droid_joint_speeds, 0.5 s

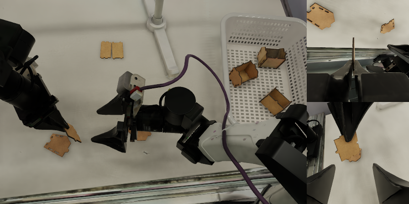R joints 47 101 32 63 -38 8, 203 71 119, 8 99 -9, 97 -10 -22, 69. L joints -17 84 60 -62 21 -52, 202 152 122, -4 -37 -93, 57 -77 28, 3. Camera 21 5 719, 37 -9 -93, -2 -100 9

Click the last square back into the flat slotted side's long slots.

[0.66, 0.04, 0.20, -0.43, 1.02, -0.10, 0.25, -0.09, -0.18, -0.15, -0.10, -0.45, -0.63, 1.00]
